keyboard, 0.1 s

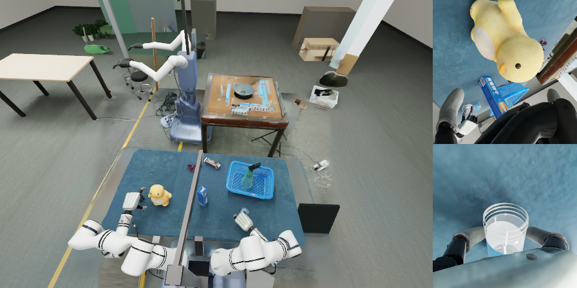R 195 1274 377, 0 91 41, -78 -26 57, 51, tips 0 90 128, -13 130 154, -14 80 84, -31 80 76, -48 86 70. L -431 1084 444, 59 66 46, -13 -49 86, 100, tips 20 64 143, 30 157 144, 27 79 93, 41 82 81, 57 89 63. Camera 1304, 1 77 64, 100 -2 0

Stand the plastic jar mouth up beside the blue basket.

R> r4 x48 L> z6
